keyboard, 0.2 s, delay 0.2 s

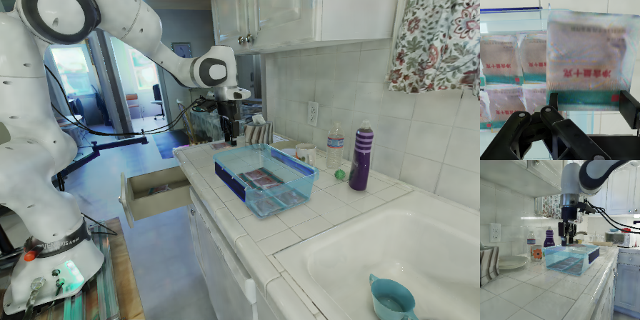R -58 291 888, 1 100 -1, -41 1 91, 65. Camera 438, -3 38 92, 100 7 0

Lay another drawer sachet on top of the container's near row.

> d18 s20 q1 x10
